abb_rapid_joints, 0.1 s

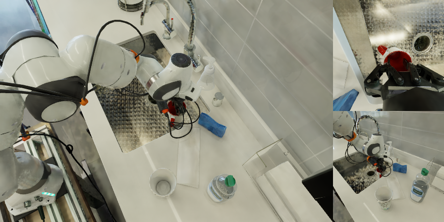R joints -4 34 4 -111 -4 145 17, 621 4 -53, 0 0 -100, 21 98 0, 51. Camera 314 -414 895, 24 40 -88, 86 -52 0
MoveAbsJ [-3.9,34.0,4.1,-110.6,-4.0,144.5,16.6], vmax, fine, tool0;
g_MoveTo 50.5;

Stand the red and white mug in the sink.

MoveAbsJ [-3.6,35.1,3.8,-110.2,-4.4,145.4,16.9], vmax, fine, tool0;
g_MoveTo 70.4;
